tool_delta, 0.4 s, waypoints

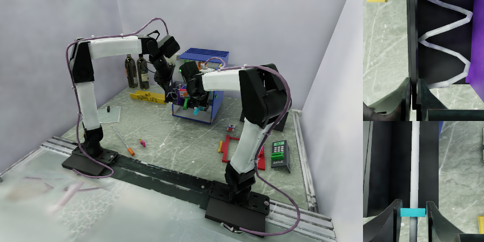R 93 447 771, 30 56 77, 93 2 -37, 18. L -71 410 857, 22 81 54, 92 1 -40, 4. Camera 627, 0 58 82, 100 0 0

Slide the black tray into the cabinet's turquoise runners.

R505499503499500499482 L504501501500501499496
